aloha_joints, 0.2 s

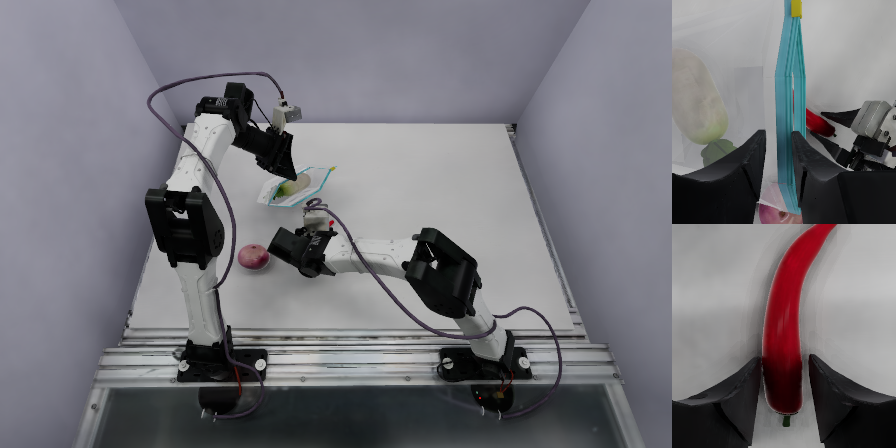R joints 65 126 93 -36 38 58, 274 92 27, 67 -1 -74, 0 -100 2, 41. L joints -6 122 121 -72 45 31, 424 151 185, 11 -73 -68, -73 -52 44, 22. Camera -117 43 856, 50 0 -86, -1 -100 0
[-0.112, 2.133, 2.108, -1.262, 0.788, 0.546, 0.25, 1.135, 2.204, 1.621, -0.637, 0.669, 1.008, 0.46]

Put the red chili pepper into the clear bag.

[-0.112, 2.133, 2.108, -1.262, 0.789, 0.546, 0.19, 1.134, 2.205, 1.599, -0.608, 0.645, 0.995, 0.44]
